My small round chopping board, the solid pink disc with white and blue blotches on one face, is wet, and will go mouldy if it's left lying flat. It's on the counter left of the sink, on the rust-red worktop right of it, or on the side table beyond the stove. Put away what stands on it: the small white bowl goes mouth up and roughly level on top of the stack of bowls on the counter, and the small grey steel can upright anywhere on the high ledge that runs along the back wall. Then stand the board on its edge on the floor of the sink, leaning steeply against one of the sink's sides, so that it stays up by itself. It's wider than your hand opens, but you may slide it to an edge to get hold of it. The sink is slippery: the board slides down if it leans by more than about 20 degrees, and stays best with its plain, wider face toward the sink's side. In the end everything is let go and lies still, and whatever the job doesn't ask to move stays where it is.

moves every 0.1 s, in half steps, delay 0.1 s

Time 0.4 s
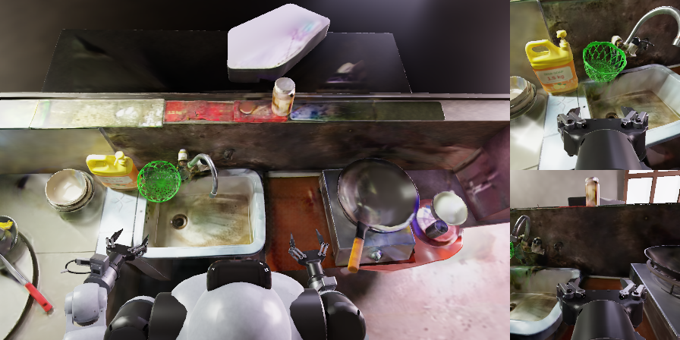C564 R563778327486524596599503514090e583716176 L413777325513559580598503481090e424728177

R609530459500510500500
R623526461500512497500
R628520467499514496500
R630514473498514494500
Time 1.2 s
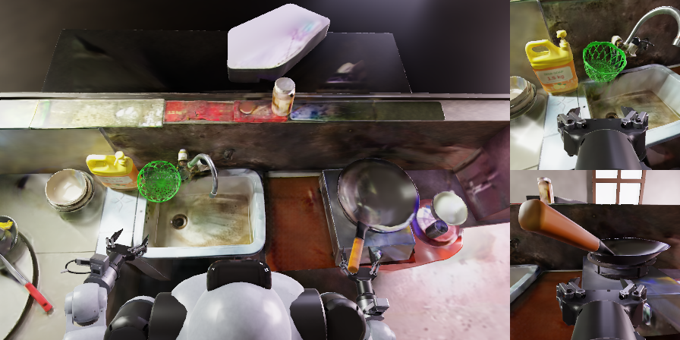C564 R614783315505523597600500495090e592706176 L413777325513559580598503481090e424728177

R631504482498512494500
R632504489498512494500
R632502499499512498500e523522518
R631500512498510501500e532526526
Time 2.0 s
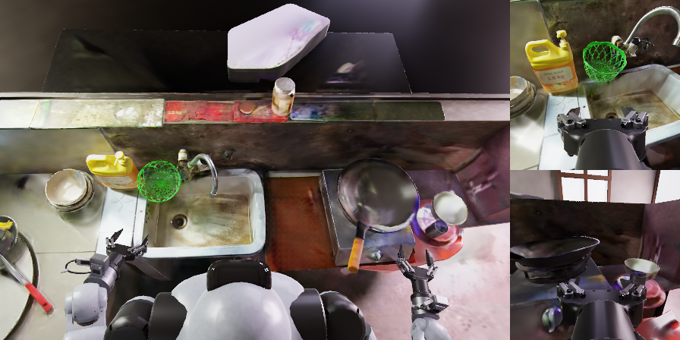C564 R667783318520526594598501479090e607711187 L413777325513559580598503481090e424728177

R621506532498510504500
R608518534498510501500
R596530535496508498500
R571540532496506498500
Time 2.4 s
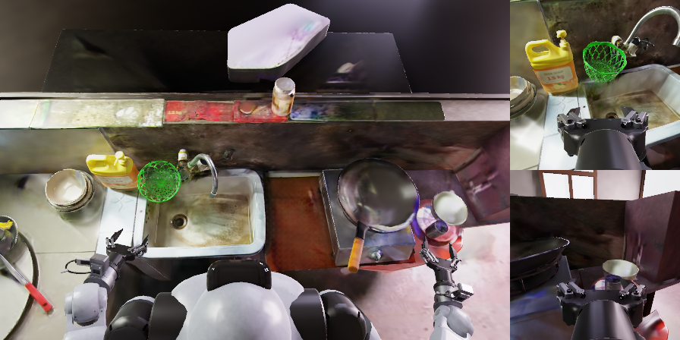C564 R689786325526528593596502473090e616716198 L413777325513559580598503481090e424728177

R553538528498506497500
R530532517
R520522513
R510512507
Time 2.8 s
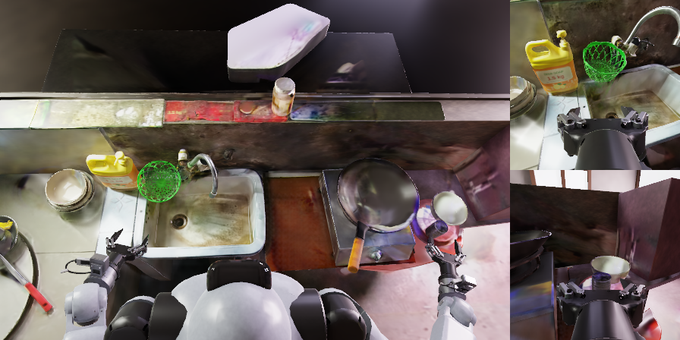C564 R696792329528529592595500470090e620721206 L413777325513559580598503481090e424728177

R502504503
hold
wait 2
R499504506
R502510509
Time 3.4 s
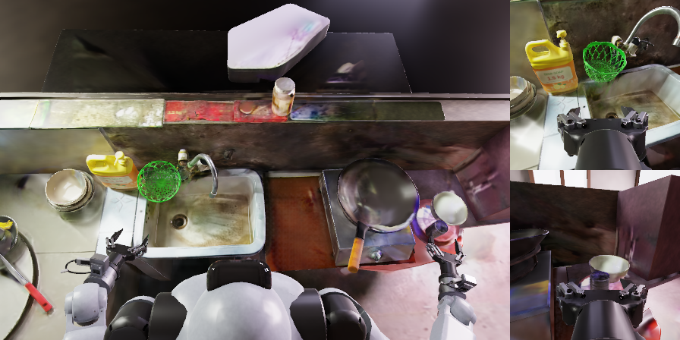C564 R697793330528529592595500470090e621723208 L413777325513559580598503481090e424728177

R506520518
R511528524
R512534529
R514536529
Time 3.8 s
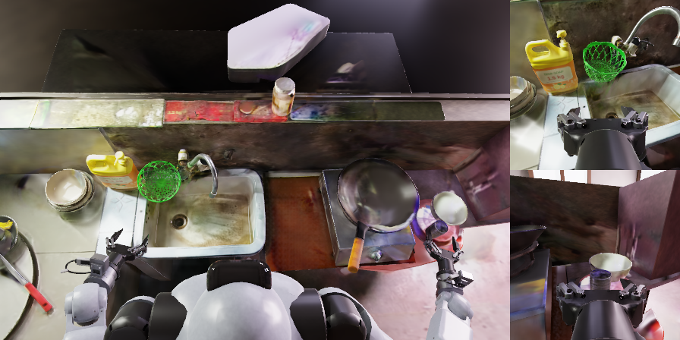C564 R699799335528529592596500471090e622727214 L413777325513559580598503481090e424728177

R513536528
R513532528
R510524520
R507516512
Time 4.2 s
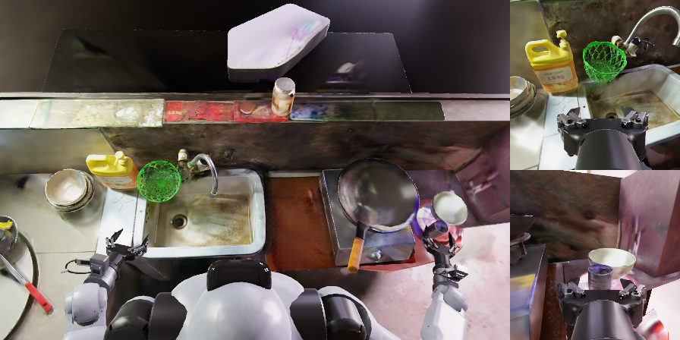C564 R700805340528529592596500470090e623731220 L413777325513559580598503481090e424728177

R504508505499500498460
R501502502499500498460
R503500500500500500460
R500500500500500500460
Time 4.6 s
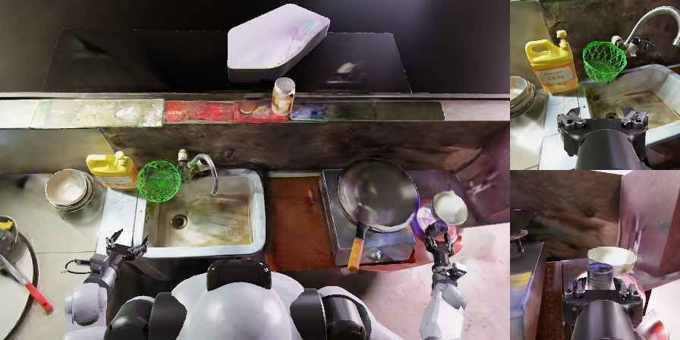C564 R701806340528529591596500471052e623732222 L413777325513559580598503481090e424728177

R500500500500500500460
R500500500500500500460
R500500500500500500460
R500490497
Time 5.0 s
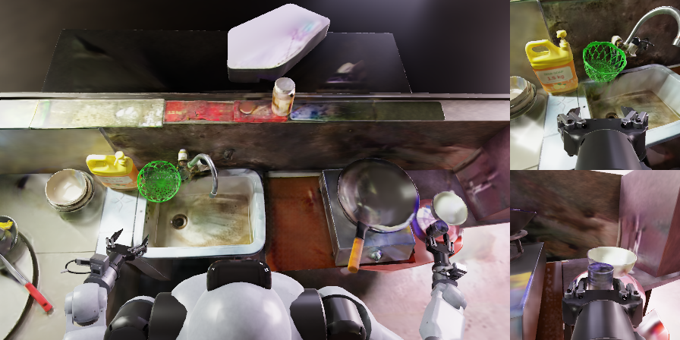C564 R701806340528529591596500471052e624731221 L413777325513559580598503481090e424728177

R499482496
R500462493
R497448492
R498454494
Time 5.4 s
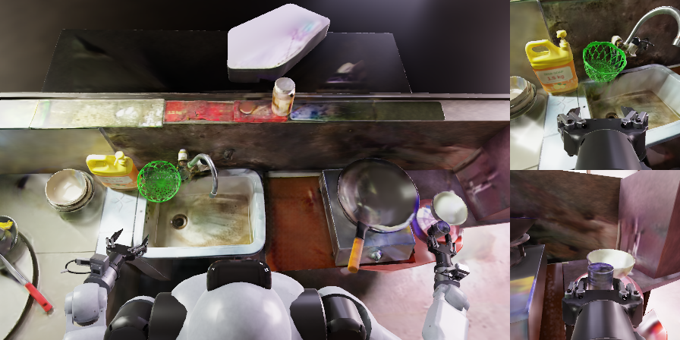C564 R700800338529529591595500470052e624728218 L413777325513559580598503481090e424728177

R498466497
R499484498
R501492502
hold
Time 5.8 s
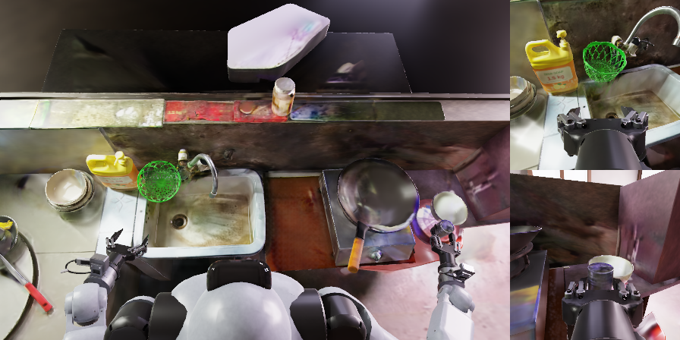C564 R700796338528529591596500471052e624725215 L413777325513559580598503481090e424728177

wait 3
R498486504
R494476505
R487450512498498501490
R480432517495496504490
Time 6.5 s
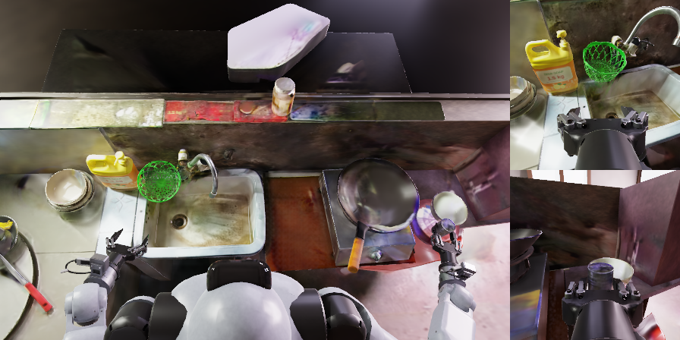C564 R699792338528530591595500470052e625721213 L413777325513559580598503481090e424728177

R475406526495496504490
R470396527495496504490
R467390530496494501490
R467392530496494501490
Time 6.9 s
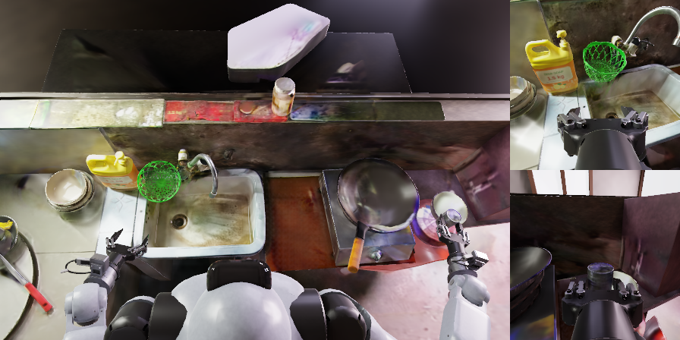C564 R694770344525536590596502473052e626711208 L413777325513559580598503481090e424728177

R465394536497494502490
R464396545498494501490
R461398559499494498490
R459402568499494498490
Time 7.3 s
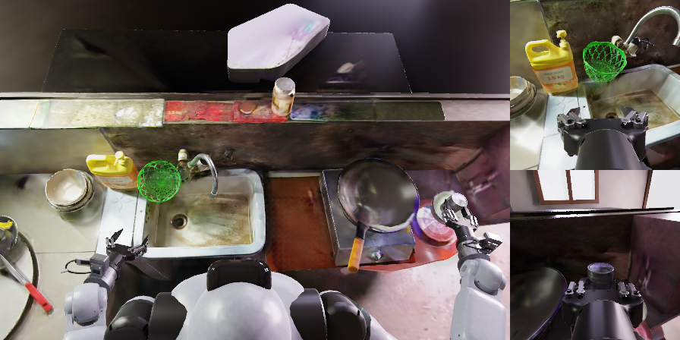C564 R688752352522539590597502475052e628706208 L413777325513559580598503481090e424728177

R456402575500492500490
R459404576502492499490e525494544
R462404576500494497490e526490548
R460402577500494497490
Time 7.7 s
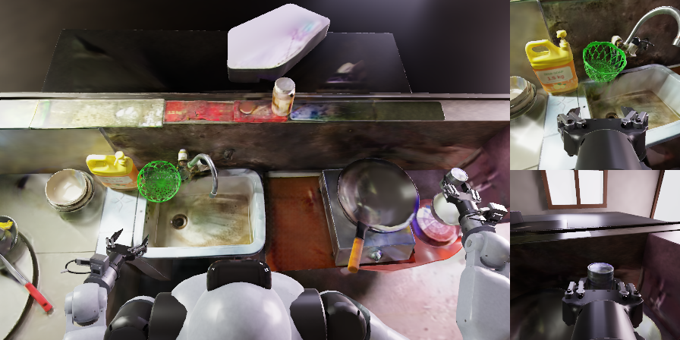C564 R678731369517540590598502480052e633702218 L413777325513559580598503481090e424728177

R458406581503494498490
R463416580
R470438587503500498490
R475452594505502496490e526462575
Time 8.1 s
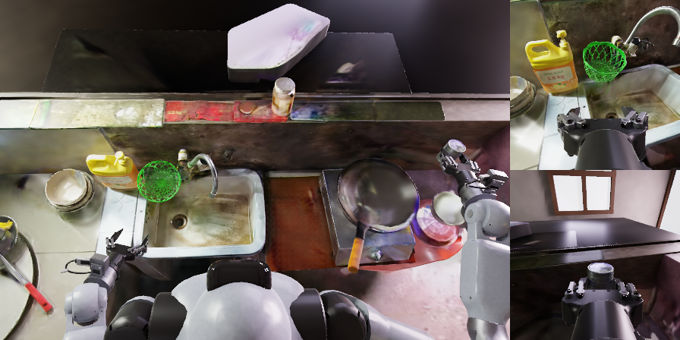C564 R672717384516538591598501482052e638698230 L413777325513559580598503481090e424728177

R477478600506506498490e523458580
R482492603508510497490
R482502603505510496490
R482500603505510496490
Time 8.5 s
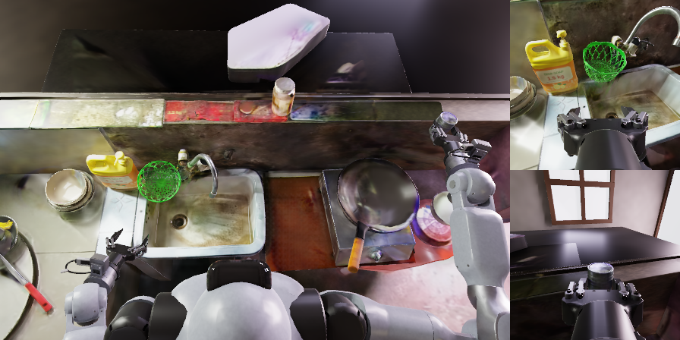C564 R667712406523533592597500476052e642690248 L413777325513559580598503481090e424728177

R486504595505508496490
R489514586503508498490
R498524561502506499490
R501530544502504499490
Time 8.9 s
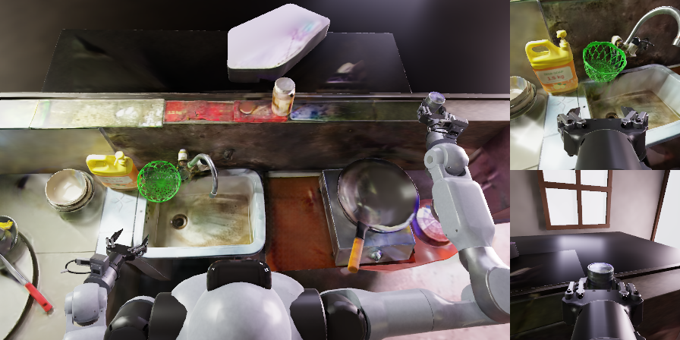C564 R663713424527529592596500472052e642684265 L413777325513559580598503481090e424728177

R510532523
R504530512
R505520504
R503512500
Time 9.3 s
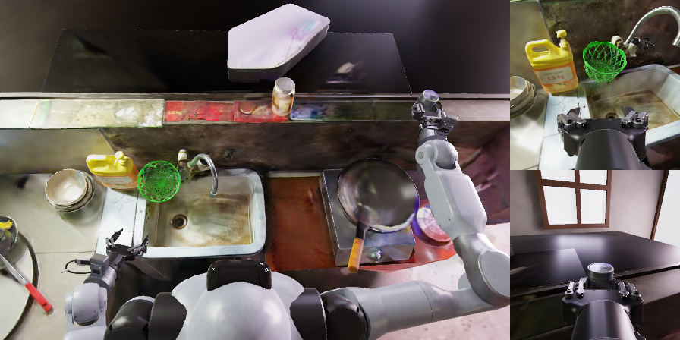C564 R663719428529529591595500470052e641683270 L413777325513559580598503481090e424728177

R504504499
hold
hold
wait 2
R502500499500500500538
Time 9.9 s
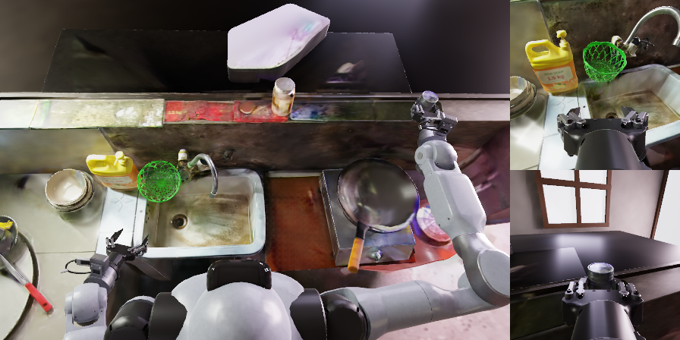C564 R664719428529529591595500470052e641683270 L413777325513559580598503481090e424728177

R500500500500500500538
R500500500500500500532
R500500500500500500513
hold
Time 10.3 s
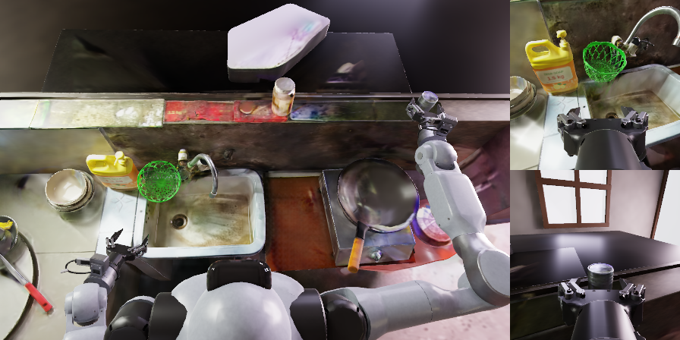C564 R664719428529528591595500470088e641683270 L413777325513559580598503481090e424728177

hold
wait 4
R497498490
R494496479
R486488455
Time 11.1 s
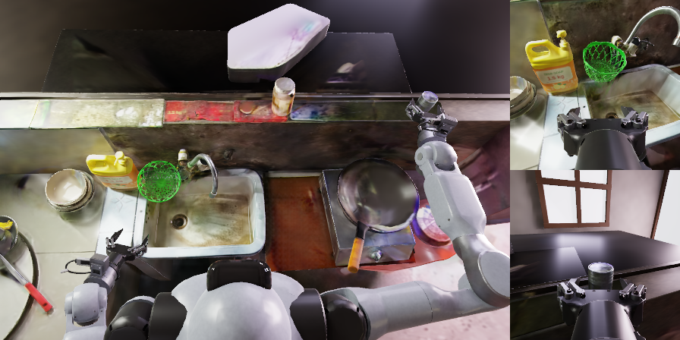C564 R663719426529529591595500470088e641684267 L413777325513559580598503481090e424728177

R476478438
R479484426
R484492422500500503500
R513522420498506507500
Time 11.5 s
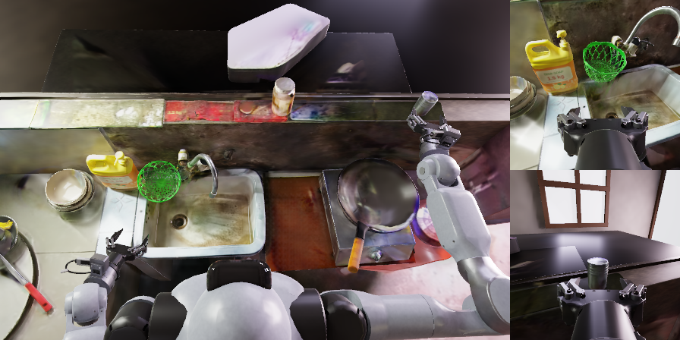C564 R662718409530530591595501469088e642688252 L413777325513559580598503481090e424728177

R532540426497508510500
R558566427494512512492
R569582429494514512492
R575586429493514510490
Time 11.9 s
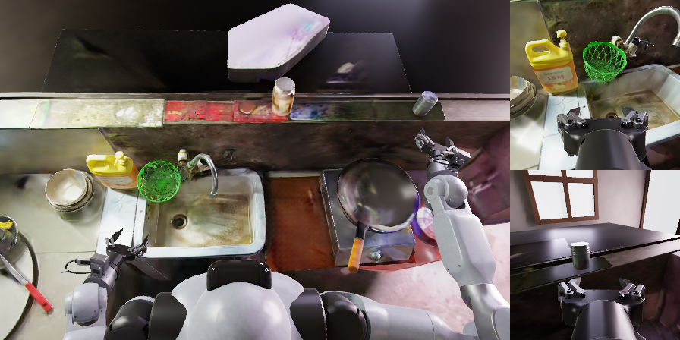C564 R671729396534534588592507462082e641692241 L413777325513559580598503481090e424728177

R578590427491514512494
R578586427492516513492
R579586426492516513494
R579586426492514513492
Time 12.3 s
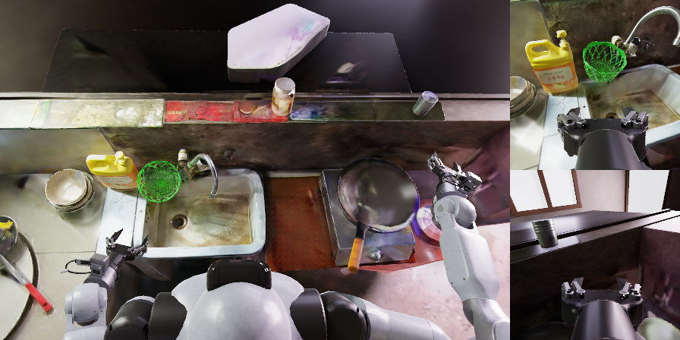C564 R686747381539542582587513452073e640693234 L413777325513559580598503481090e424728177

R581586425492514513494
R581586425492516513492e496512485
R581586425491516512494e497512492
R579582429493514510491
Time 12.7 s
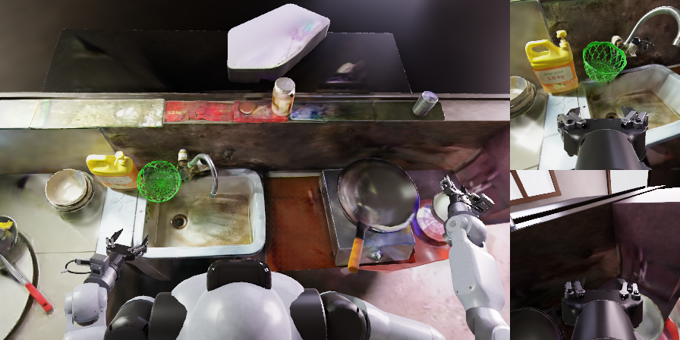C564 R703766365542551575579519442063e640694232 L413777325513559580598503481090e424728177

R577580430493514510494
R574578432493514508490
R571574435495514506492
R563568441494512505490
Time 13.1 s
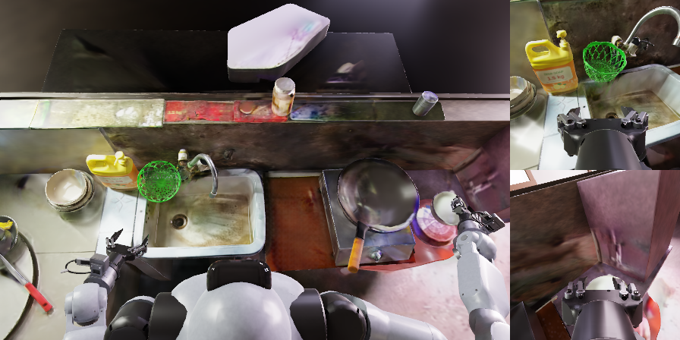C564 R716780353545556570573522435053e640694234 L413777325513559580598503481090e424728177

R558560444492510503493
R540540463495506504494
R528526474
R513510490
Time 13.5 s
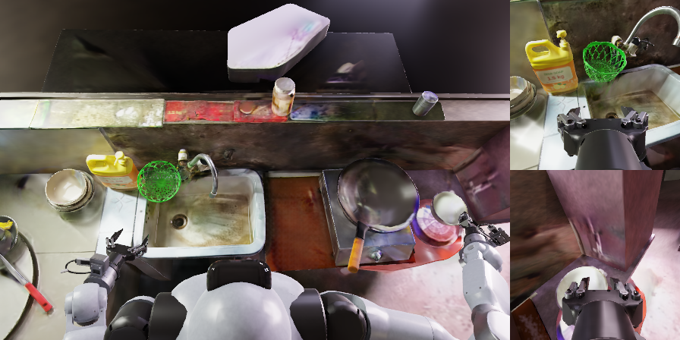C564 R724790344547559566569521431045e641693238 L413777325513559580598503481090e424728177

R506502498
R500498503
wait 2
R501506504
R502514506
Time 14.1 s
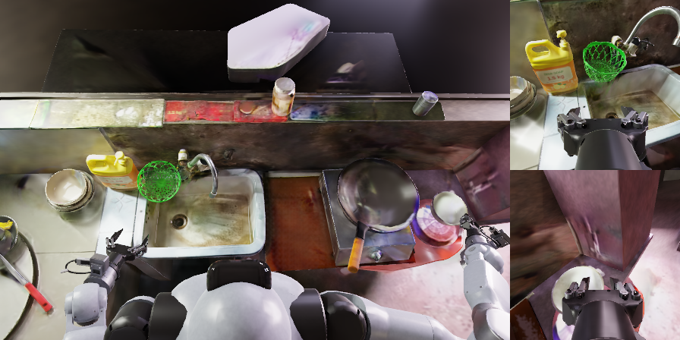C564 R725790344547559565569521431045e641692242 L413777325513559580598503481090e424728177

R509530508
R510542510
R512528503
R518530497492500496500
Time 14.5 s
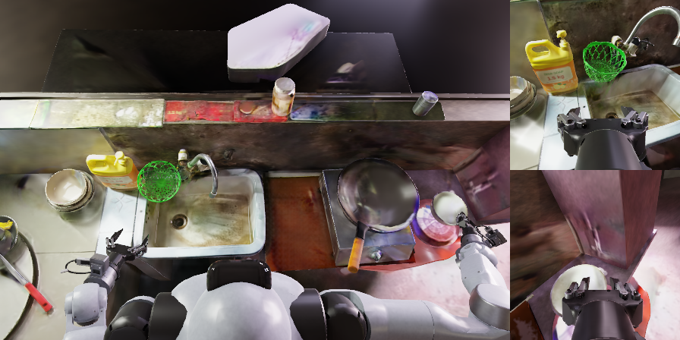C564 R726795348547558566569523431045e642688257 L413777325513559580598503481090e424728177

R517544500e487502612
R506548501492496496500
R511530492
R508512497497500500460
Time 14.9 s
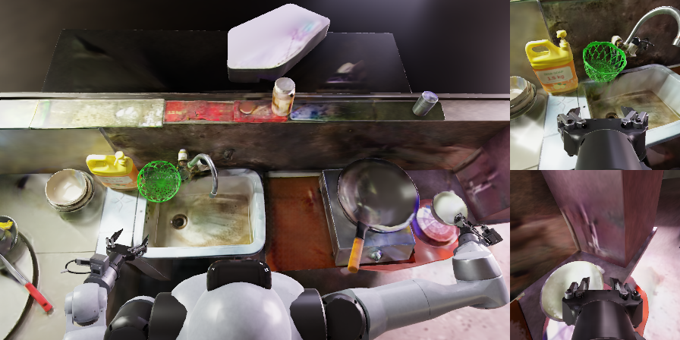C564 R728802348548559565569521430045e640687272 L413777325513559580598503481090e424728177

R501502502499498498460e501506494
R500500500500500500467e502504489
R504500495500502500486
R503502498500500500491
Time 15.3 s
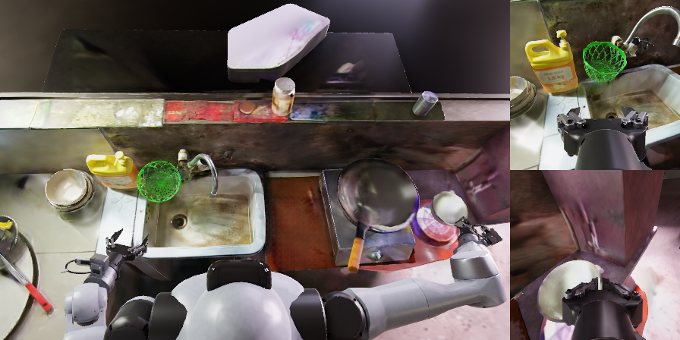C564 R728803348547559565569521431009e640688273 L413777325513559580598503481090e424728177

R502502496500500500491
R500502497499500498491
R498490497
R495482494
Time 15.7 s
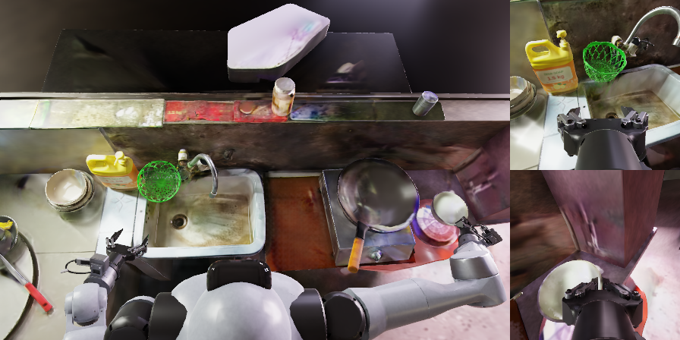C564 R728802348548560565570520431009e641688269 L413777325513559580598503481090e424728177

R492460493
R490442497
R492444506508502504491
R490452517511504504491
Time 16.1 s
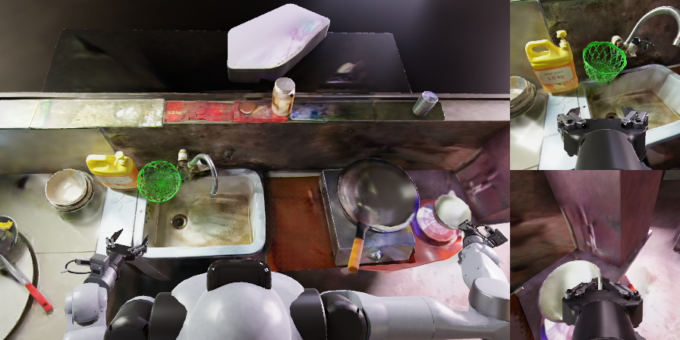C564 R727796343547562562569518430009e642688253 L413777325513559580598503481090e424728177

R495462524510500500491e498504477
R498482517507500500491e501494502
R499496506
R500494507
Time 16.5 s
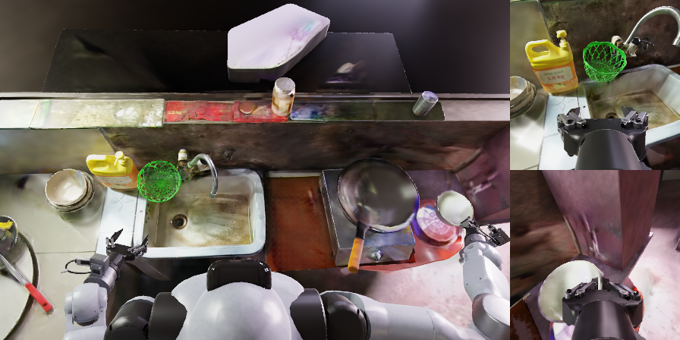C564 R726793345548560564569520430009e642691246 L413777325513559580598503481090e424728177

R500492507
R502492506
R501494504
R501496502
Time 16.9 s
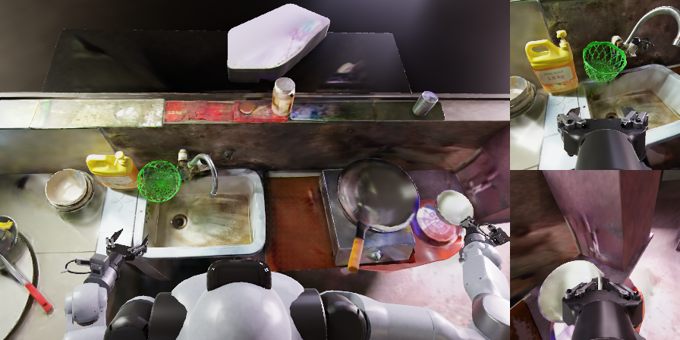C564 R726792346548560565569520430009e642691246 L413777325513559580598503481090e424728177

hold
hold
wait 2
R494490502
R486480505501498502491
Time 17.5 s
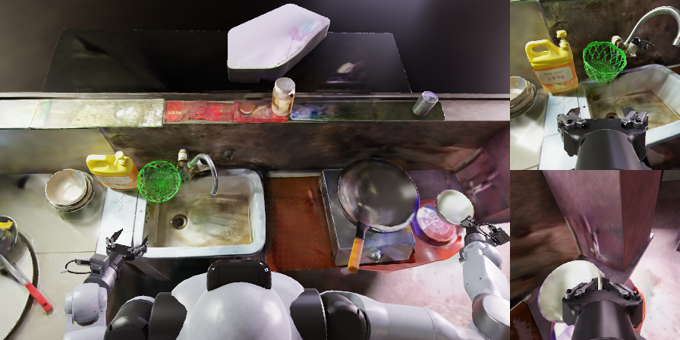C564 R726791346548559565569520431009e642691243 L413777325513559580598503481090e423727177

R468460511504496505491
R456442515504496505491 Le476476495
R438414524506496505491 Le472472496
R424398532508494507491 L502504496
